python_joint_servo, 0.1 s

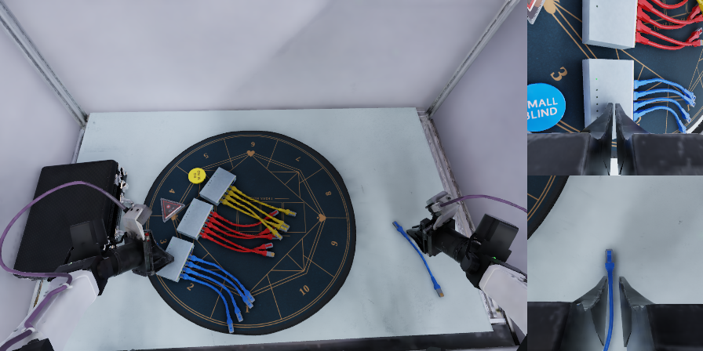R joints -26 86 34 1 -42 -41, 327 -357 50, 72 39 -57, 50 -87 3, 12. L joints 16 80 32 -17 43 14, 257 267 45, 49 -58 -66, -28 -81 51, 0. Camera 63 48 837, 47 -2 -88, 0 -100 2
right.servo_j([-0.452, 1.505, 0.595, 0.022, -0.728, -0.719])
right.gripper.move(0.012)
left.servo_j([0.282, 1.401, 0.552, -0.298, 0.751, 0.250])
left.gripper.move(0.000)

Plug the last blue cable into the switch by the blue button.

right.servo_j([-0.460, 1.508, 0.582, -0.010, -0.759, -0.732])
left.servo_j([0.276, 1.408, 0.537, -0.360, 0.679, 0.254])
